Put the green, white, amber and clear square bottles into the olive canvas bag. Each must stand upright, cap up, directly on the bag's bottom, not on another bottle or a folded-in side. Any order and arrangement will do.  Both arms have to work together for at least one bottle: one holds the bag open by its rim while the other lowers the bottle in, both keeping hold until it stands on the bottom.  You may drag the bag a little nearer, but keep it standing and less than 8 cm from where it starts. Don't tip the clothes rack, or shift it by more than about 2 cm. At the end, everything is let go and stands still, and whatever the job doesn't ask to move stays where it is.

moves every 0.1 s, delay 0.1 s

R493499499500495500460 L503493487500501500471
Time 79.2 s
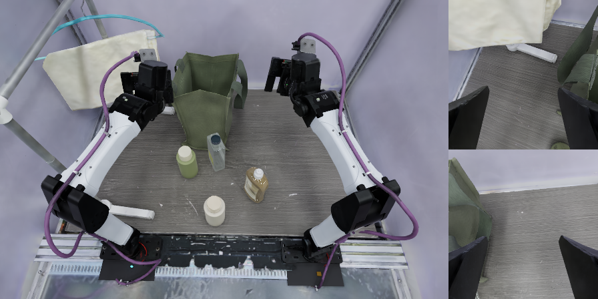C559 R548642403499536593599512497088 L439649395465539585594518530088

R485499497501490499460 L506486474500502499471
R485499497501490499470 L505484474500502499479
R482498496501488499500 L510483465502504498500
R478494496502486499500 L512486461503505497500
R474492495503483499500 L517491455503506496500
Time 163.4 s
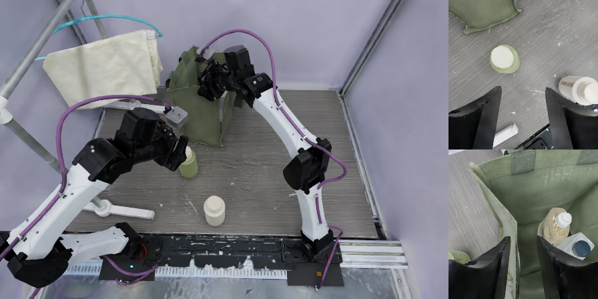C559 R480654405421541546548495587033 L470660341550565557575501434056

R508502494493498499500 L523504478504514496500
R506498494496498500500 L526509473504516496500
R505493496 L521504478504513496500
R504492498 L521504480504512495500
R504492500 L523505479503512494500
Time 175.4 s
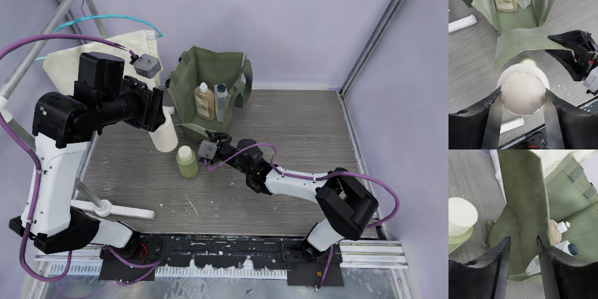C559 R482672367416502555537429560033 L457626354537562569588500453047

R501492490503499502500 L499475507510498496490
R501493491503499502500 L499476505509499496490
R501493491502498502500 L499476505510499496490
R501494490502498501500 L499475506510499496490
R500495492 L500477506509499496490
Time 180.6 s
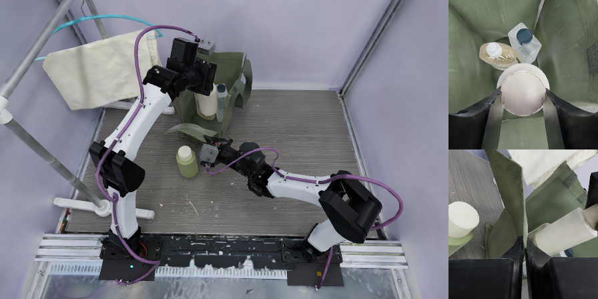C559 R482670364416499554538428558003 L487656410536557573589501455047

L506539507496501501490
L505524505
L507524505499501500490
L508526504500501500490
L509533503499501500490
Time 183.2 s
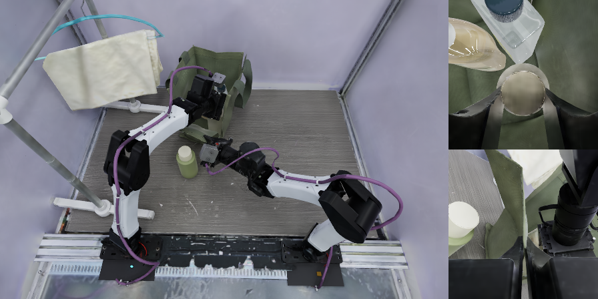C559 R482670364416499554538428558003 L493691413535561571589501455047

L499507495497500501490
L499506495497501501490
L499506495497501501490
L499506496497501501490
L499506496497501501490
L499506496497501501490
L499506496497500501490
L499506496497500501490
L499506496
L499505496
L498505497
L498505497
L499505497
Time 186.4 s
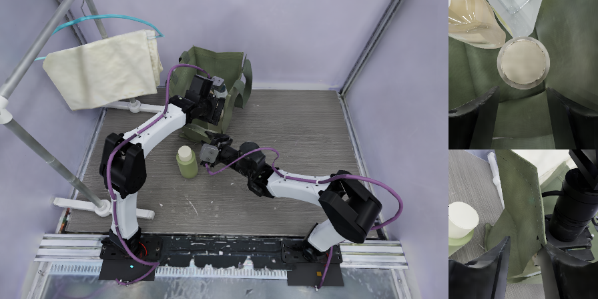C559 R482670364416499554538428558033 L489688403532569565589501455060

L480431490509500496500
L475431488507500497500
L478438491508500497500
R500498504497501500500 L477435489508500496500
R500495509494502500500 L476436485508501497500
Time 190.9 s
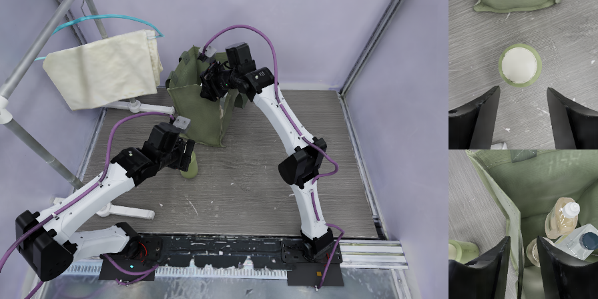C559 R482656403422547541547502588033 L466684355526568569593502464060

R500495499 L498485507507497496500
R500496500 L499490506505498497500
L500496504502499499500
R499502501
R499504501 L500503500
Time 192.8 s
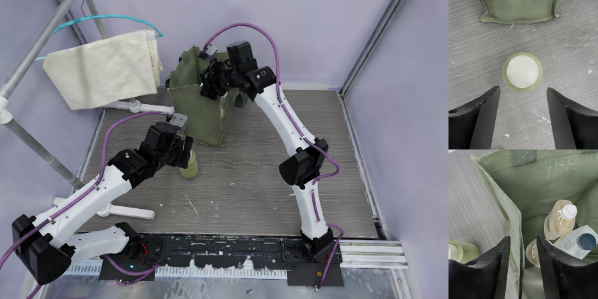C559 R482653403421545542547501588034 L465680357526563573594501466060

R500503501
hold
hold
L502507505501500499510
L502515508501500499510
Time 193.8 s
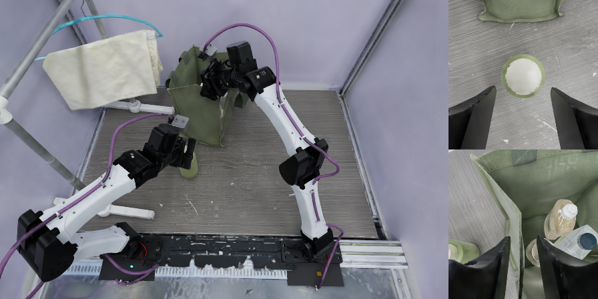C559 R482654403421546542547501588034 L466686359525564573594501467070

L503511508
L502509508
L502510507
L502512507
L502513506
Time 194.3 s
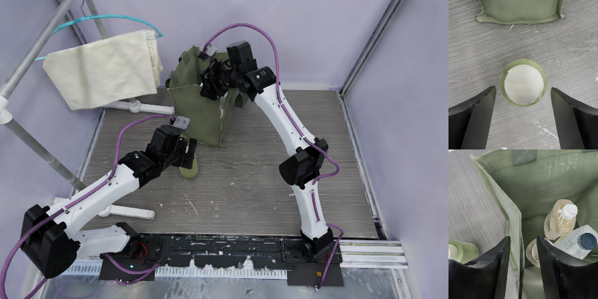C559 R482654403421546542547501588034 L467689361525563573594500467070

L502511506
L501508505
L501505504
L500504502
L500505502
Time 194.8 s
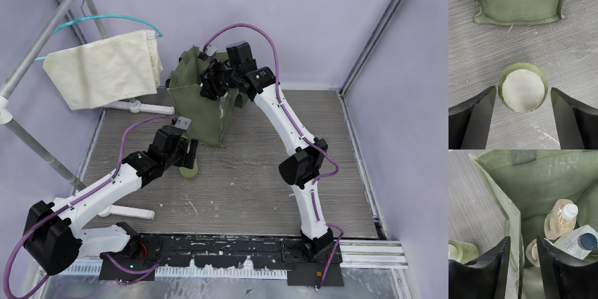C559 R482654403421546542547501588034 L467691362526563574594500467070

L499505501
L499505501
L499504501
hold
hold
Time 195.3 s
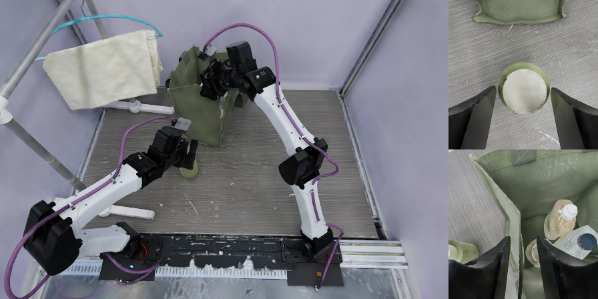C559 R482654403421546542547501588034 L467692363526563573594500466070

hold
hold
hold
hold
L499501499500500500460
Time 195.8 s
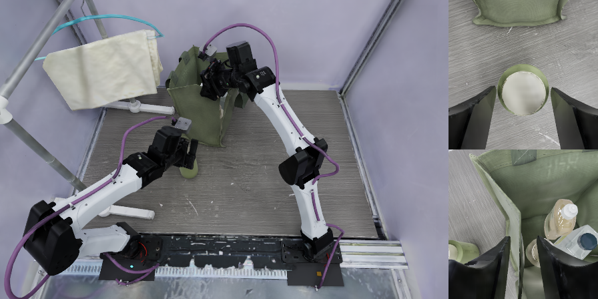C559 R482654403421546542547501588034 L467692363527562574594500466070

L499501499500500500460
L500500499500500500460
L500500499500500500460
L500500499500500500460
L500500499500500500460
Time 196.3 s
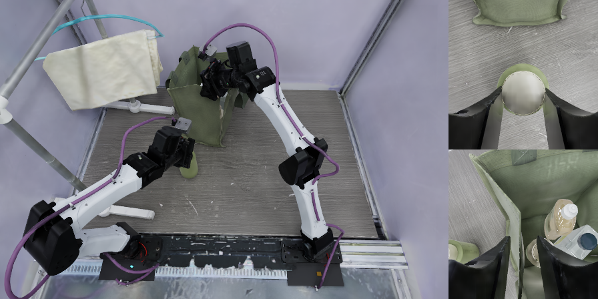C559 R482654403421546542547501588034 L467692363527562574594500466047

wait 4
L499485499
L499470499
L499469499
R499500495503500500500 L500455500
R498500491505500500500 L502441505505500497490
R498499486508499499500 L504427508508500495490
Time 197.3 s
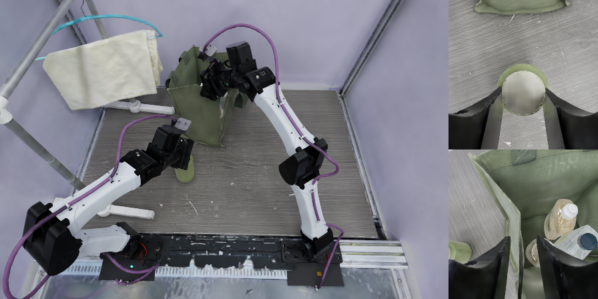C559 R482658403422548541548502588034 L465690359523569568594503466047

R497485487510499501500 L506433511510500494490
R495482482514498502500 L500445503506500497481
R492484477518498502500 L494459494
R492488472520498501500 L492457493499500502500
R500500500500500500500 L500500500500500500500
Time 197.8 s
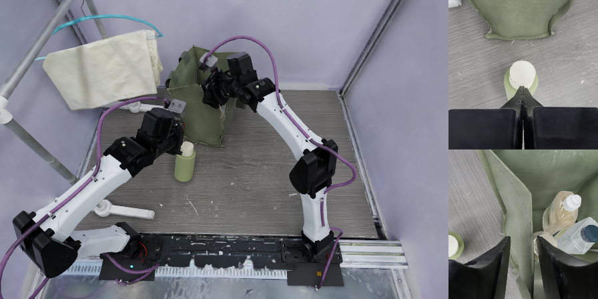C559 R484659397424545546548492588034 L466666362528559576594499466000

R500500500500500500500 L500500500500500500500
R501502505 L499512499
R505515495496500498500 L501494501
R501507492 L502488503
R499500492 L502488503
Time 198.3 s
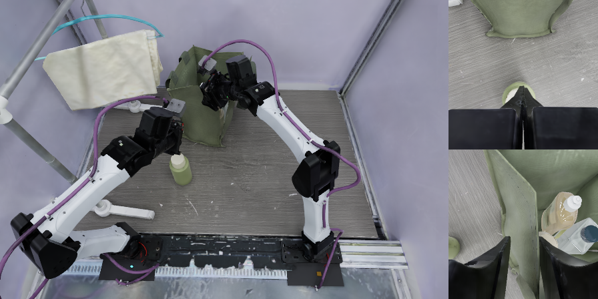C559 R483660398424545546548491587034 L466669361527561574594500466000

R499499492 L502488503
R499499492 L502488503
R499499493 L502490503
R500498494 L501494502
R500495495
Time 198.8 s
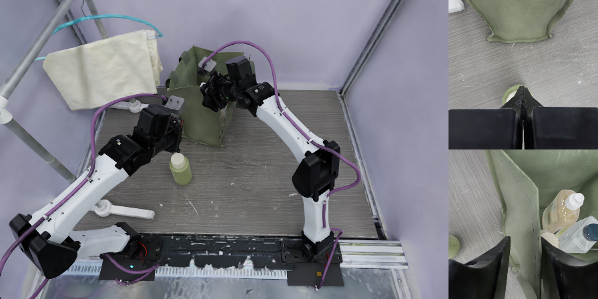C559 R483661398424547546548492588034 L467665362528558576594499466000

R500494496 L500503500
R500494497 L499503499
R499497498 L499502499
R498501499
R498503500
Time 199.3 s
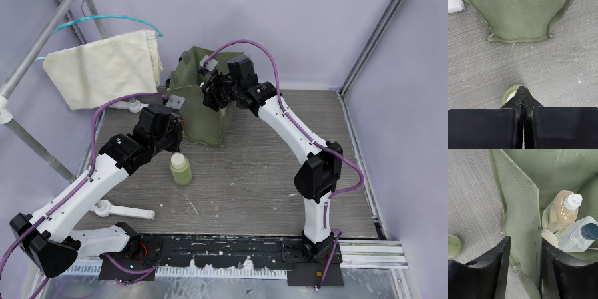C559 R484659397424545546548491587034 L466666362528559576594499466000

R498503500
R498503500
R498503500
R499503500
R499503500
R499503501
R499502501
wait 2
L496509492499500500540
L492519484499499501540
L489526477498499501540
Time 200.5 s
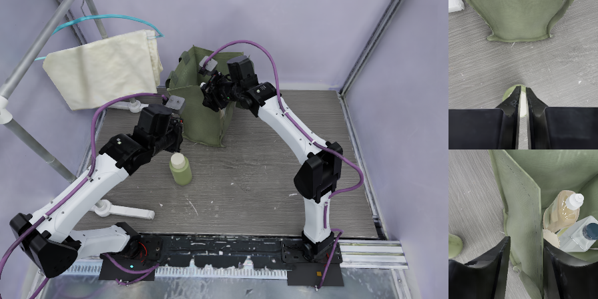C559 R484659396424546546547492588034 L466668361528560575594500466038

L489526477499499501532
L492519483500498500528
L494516487500498500516
L497513492
L497512494
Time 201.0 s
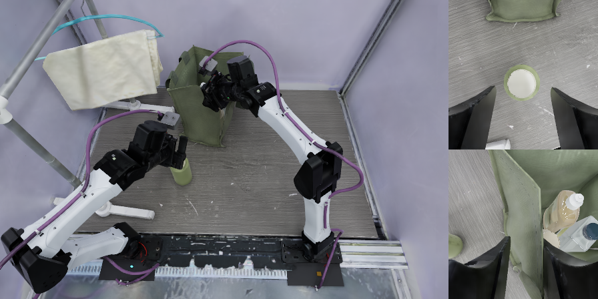C559 R484659396424546546547492588034 L461675353527563573594500466070

L498510495
L497509495501497500500
L498508496
L498508496
L497510495
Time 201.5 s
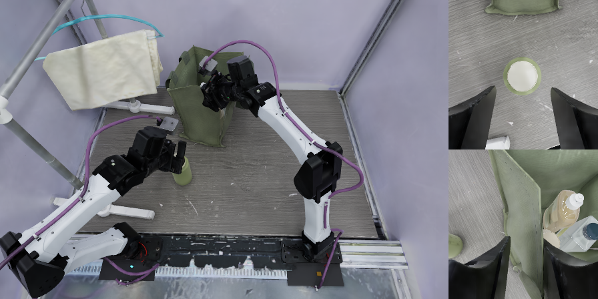C559 R484659396424546546547492588034 L460678351526563573594500466070

L497508497
L498505499
L500503501
L500504502
L500504502
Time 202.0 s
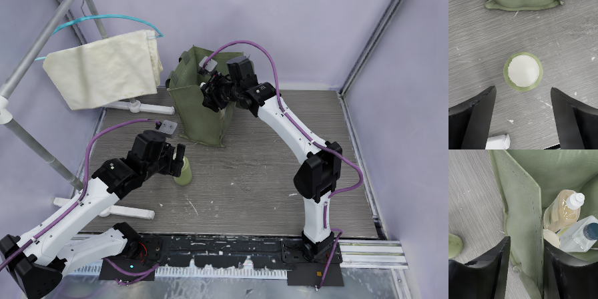C559 R484660397424546545547492588034 L459679350526563573594500467070

L500503501
hold
hold
hold
hold
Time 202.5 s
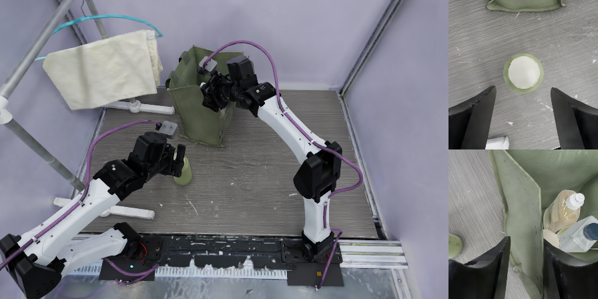C559 R484659397424546545547492588034 L460680350525562575595500468070

hold
hold
L502510503
L503518507
L502517507
L503516509
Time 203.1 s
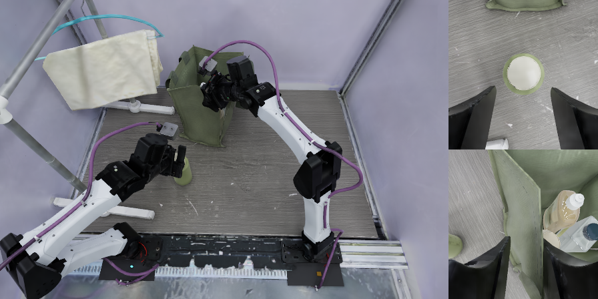C559 R484659397424546546547492588034 L460684350524563574595501468070

L505513510500501500500
L504514510
L503512508
L502510507
L503507507
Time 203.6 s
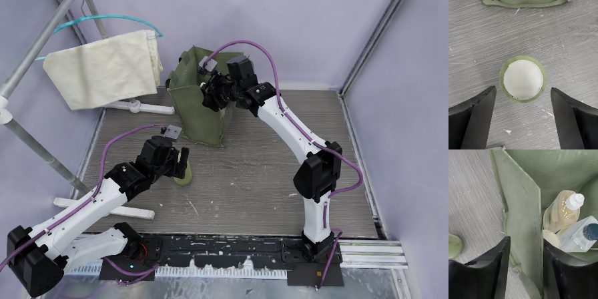C559 R484659397424546546547492588034 L461689353524563574595501469070

L503509507
L503511507
L503511506
L502509505
L502506504499503500500
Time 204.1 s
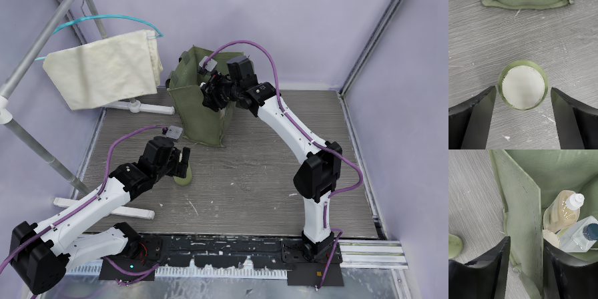C559 R484659397424546546547492588034 L461692354523562575595501470070

L502503503499503500500
L502503502499503500500
L502503501499503501500
L502503501499503501500
L501503500499503501500
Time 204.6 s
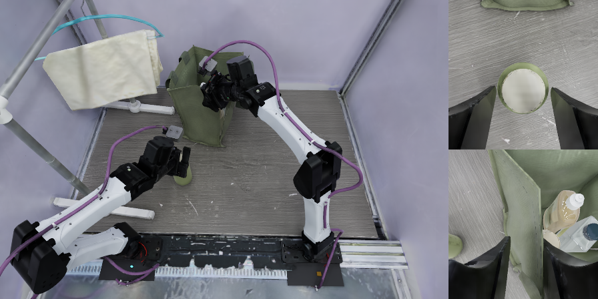C559 R484659397424546546547492588034 L462692355524562575595501469070

L501502500
hold
hold
hold
hold
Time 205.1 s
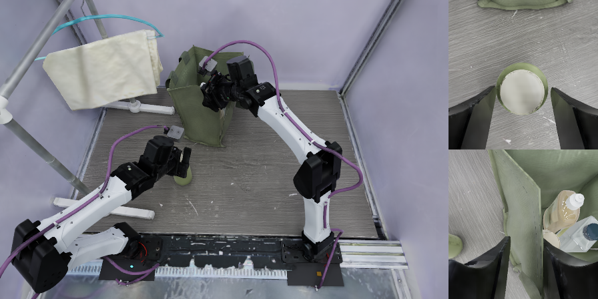C559 R484659397424546546547492588034 L462692355525563574594501467070

hold
L499501500500499500460
L499500500500499500460
L499500500500499500460
L500500500500499500460
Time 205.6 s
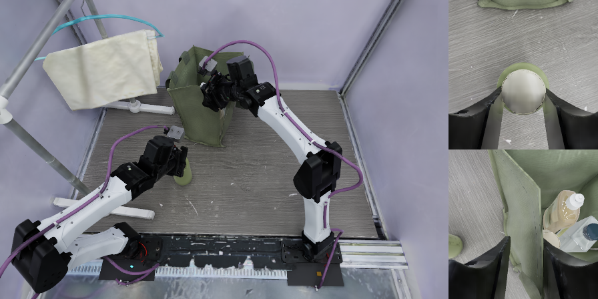C559 R484659397424546546547492588034 L462693355525563574594501467047

L500500500499499500460
L500500500500500500460
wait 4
R497493497505500501500 L500485500
R494486494509500502500 L500470500
R494486494509500502500 L500468500
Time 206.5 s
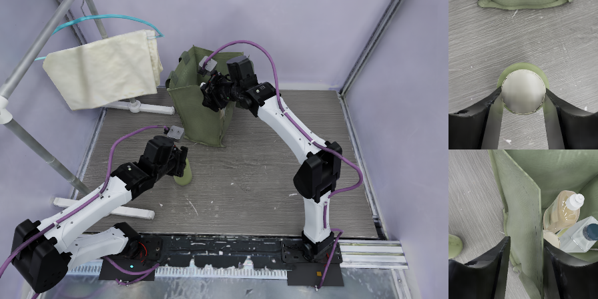C559 R482659397423544546547491588034 L461692355524564573594502467047

R497489488512500501500 L500454502
R502488484516500501500 L503441506505500496490
R505489481519501501500 L504430508508500495490
R504485486518501502500 L505437509509500494490
R504485488519501503500 L503440507508500495490
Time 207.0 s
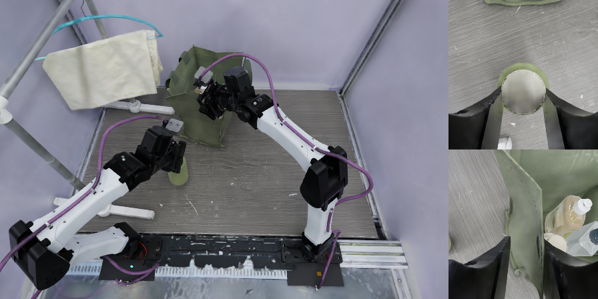C559 R480661389422540548544481588034 L461680354523567571594502467047

R505491488520501503500 L500442505507500496490
R507500483521501502500 L499435505507500496490
R505497486518501502500 L500440506508500495490
R504494486519501503500 L500438506509500494490
R504493487520501503500 L499439504508501495490
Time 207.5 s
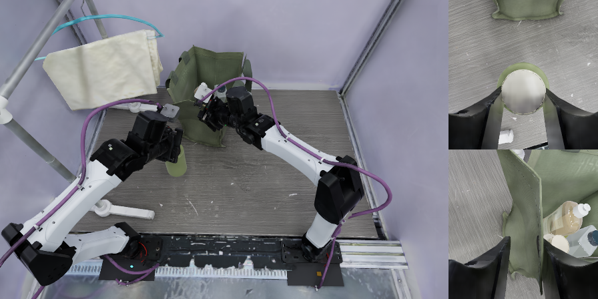C559 R480663383420531552542466584034 L460666354523565572595502468047

R506499482522500503500 L498435503508501496490
R505497486518500502500 L498442504509501496490
R506496487519500503500 L498440503510502495490
R506496487519501503500 L496441502509502496490
R507501481520500503500 L496435502508502496490
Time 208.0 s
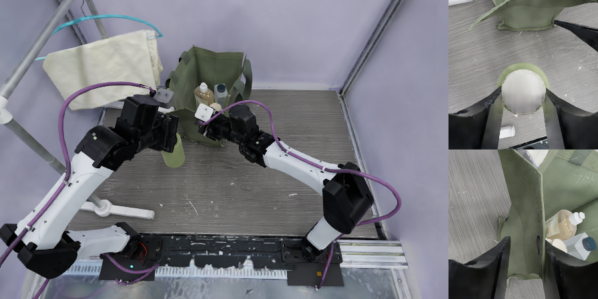C559 R481666376418520554539451578034 L459652355524564573594502467047

R506499484517500503500 L497442502509502496490
R506497486517500503500 L497443500510502495490
R507497488517501503500 L496448498509502496490
R508499486516501503500 L496448499508501496490
R507499486515501503500 L497449501509501496490
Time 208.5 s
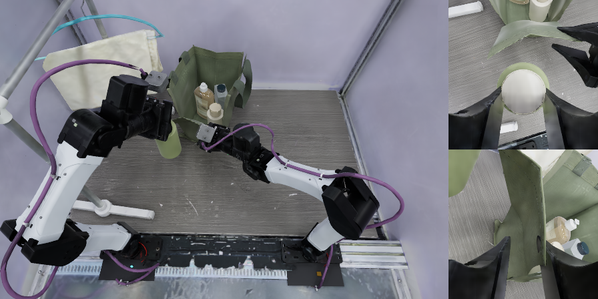C559 R480670369416511553536438570034 L459637356525562574594502467047

R507496490512502503500 L497457500509501496490
R508495493511502503500 L497462498508502496490
R508495493509502502500 L497466498508502496490
R508497493508502502500 L497465499508501496490
R508499492507502501500 L498466500509501496490
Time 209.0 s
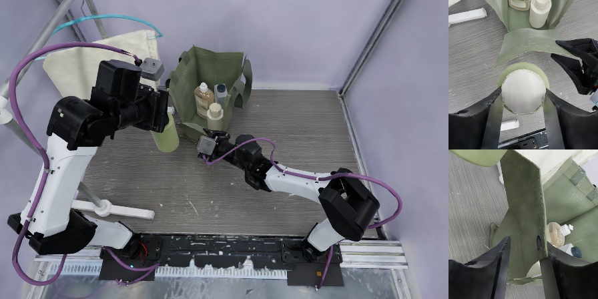C559 R480670367415504553536432563034 L458630356525562574594502466047

R508499493506502501500 L499466500509501496490
R508500493506501501500 L498468500509501496490
R508500494505501501500 L498468500509501495490
R508500494504502501500 L498470500509501495490
R507500495503502501500 L498473500509501495490
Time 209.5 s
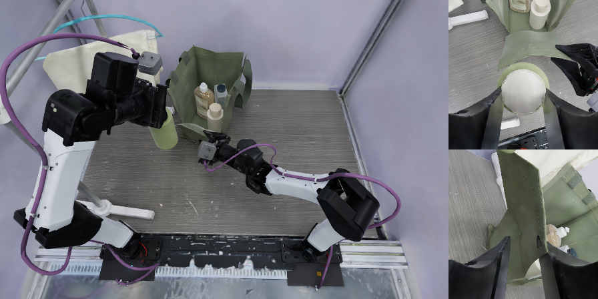C559 R481670365415501553536429560034 L458626356525562574594502466047

R507500495502502501500 L499475500509501496490
R507500496 L500476500509501496490
R507501497 L500475501510501495490
R507501497 L500475502510501495490
R506501498 L501476502510501495490
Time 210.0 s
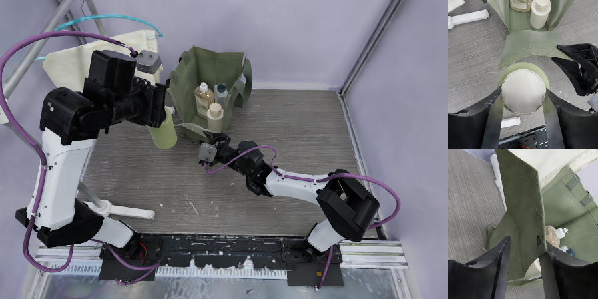C559 R481671364415500553537428559034 L457625355525562574594502466047

R505500499 L501479502509501495490
R503500500 L501483502507501496490
L500489500505500497490
L500494500503500498490
L500498500
